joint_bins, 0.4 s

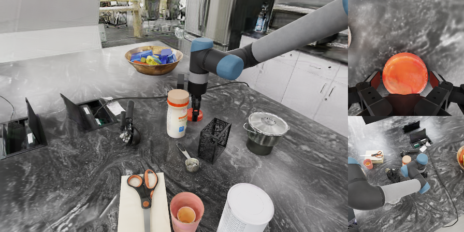R joints -197 -49 86 -127 -90 -47, 698 -78 14, 0 0 -100, 50 -87 0, 85. Camera 390 577 504, 43 -69 -58, -83 -55 4

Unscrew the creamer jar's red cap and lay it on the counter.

128 108 117 159 128 128 255
